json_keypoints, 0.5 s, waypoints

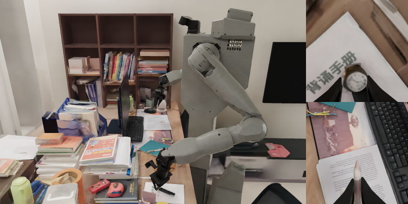R 406 -196 193, -3 60 -80, 99 14 6, 9. L 124 509 25, 22 -11 -97, -40 -92 2, 33. Camera -221 1412 849, 36 -87 -34, -92 -38 0
{"right": {"points": [410.5, -268.6, 288.5, 391.8, -198.1, 192.1, 420.8, -194.0, 193.9]}, "left": {"points": [97.5, 522.5, 140.9, 113.4, 484.9, 25.1, 134.4, 533.1, 24.3]}}

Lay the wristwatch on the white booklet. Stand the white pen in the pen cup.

{"right": {"points": [398.8, -328.1, 277.7, 410.7, -246.4, 190.0, 430.3, -250.5, 191.2]}, "left": {"points": [102.0, 527.0, 138.1, 119.7, 493.7, 22.0, 137.4, 534.3, 21.5]}}
